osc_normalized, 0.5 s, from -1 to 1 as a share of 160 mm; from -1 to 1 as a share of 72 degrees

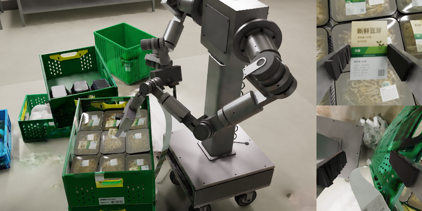R 269 3 863, -1 34 -94, 98 18 5, 67. L 575 93 795, 42 -22 -88, -42 -91 3, 54. Camera 869 1471 1905, -28 -77 -56, -94 34 0

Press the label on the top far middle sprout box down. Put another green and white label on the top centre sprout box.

[-0.398, -0.085, -0.702, -0.195, -0.052, 0.040, -0.38, 0.115, 0.048, -0.081, 0.049, 0.045, 0.125, 0.01]
